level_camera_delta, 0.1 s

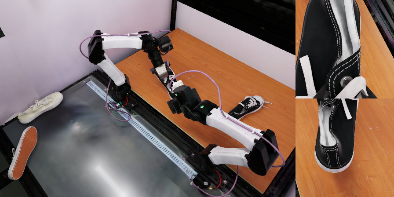R 158 818 697, -4 54 84, 88 -37 28, 88. L 95 854 839, 41 82 -41, -90 28 -34, 20. Camera 1026, 0 76 64, 100 0 0

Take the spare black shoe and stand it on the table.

R499503496499499502501 L507486493498504492480
